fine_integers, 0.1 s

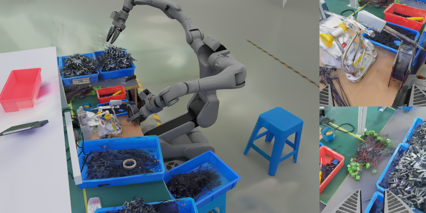R 549 -514 339, 58 15 -80, 45 -88 16, 35. L 564 205 155, 34 -63 -70, -88 -48 1, 119. Camera 888 1480 1112, -28 -77 -56, -94 34 0
54927,-51353,33886,28781,7689,9835,3467,56365,20541,15525,22114,-13101,9284,11945

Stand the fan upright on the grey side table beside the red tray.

54930,-51459,34166,28774,7663,9905,3578,55187,18040,14306,20586,-14628,8806,11995
